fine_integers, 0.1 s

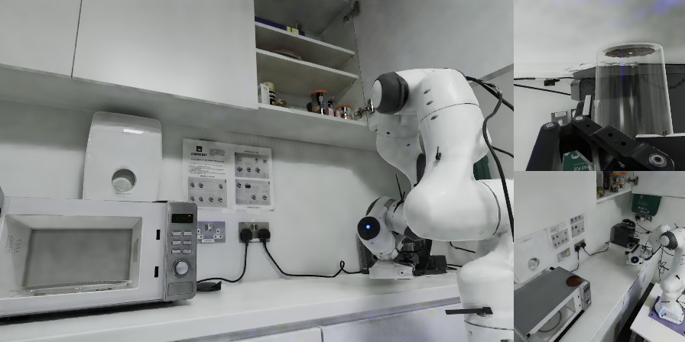R 504 -345 55, 45 -82 -36, 87 49 0, 88. Camera -349 605 119, 88 -40 26, -40 -91 -4
50371,-34549,5494,10160,17278,-6987,8760

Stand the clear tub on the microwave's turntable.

51427,-36311,5306,10167,17352,-6906,8757
